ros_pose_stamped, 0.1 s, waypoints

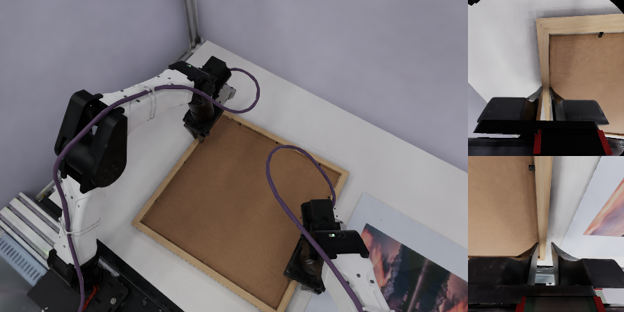R 270 -94 27, 4 -1 -100, 8 -100 1, 29. L 444 319 26, 18 9 -98, 3 -100 -8, 16. Camera 137 -6 756, 37 26 -89, 57 -82 0
right_pose: {position: {x: 0.2697, y: -0.0940, z: 0.0273}, orientation: {x: 0.999, y: 0.041, z: 0.021, w: 0.005}}
right_gripper: {position: 0.0294}
left_pose: {position: {x: 0.4436, y: 0.3192, z: 0.0264}, orientation: {x: -0.995, y: -0.012, z: -0.090, w: 0.043}}
left_gripper: {position: 0.0157}

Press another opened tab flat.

right_pose: {position: {x: 0.2575, y: -0.0851, z: 0.0574}, orientation: {x: 0.999, y: 0.028, z: 0.027, w: 0.010}}
right_gripper: {position: 0.0316}
left_pose: {position: {x: 0.4382, y: 0.3040, z: 0.0092}, orientation: {x: -0.997, y: -0.008, z: -0.073, w: 0.009}}
left_gripper: {position: 0.0000}
